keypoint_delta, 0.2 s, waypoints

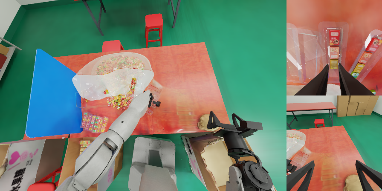R 326 454 42, 13 40 91, 99 0 -14, 89. L -23 817 187, -1 100 0, -34 0 -94, 21. Base. Head 15 60. Camera 840, -8 95 30, 100 8 0

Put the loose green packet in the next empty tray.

R500500500 L501498500498499493501499502 B500500500
